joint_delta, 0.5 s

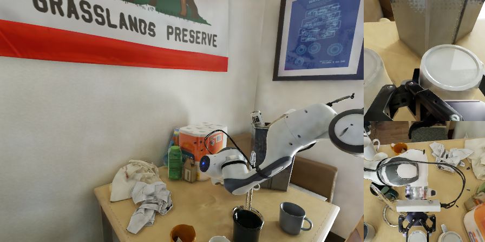R joints -12 62 19 -71 -80 98 -50, 710 -206 86, -5 -87 -49, -100 5 1, 76. Camera 257 577 573, 77 -60 -21, -61 -79 2

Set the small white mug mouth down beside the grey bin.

R517535487545488495501460
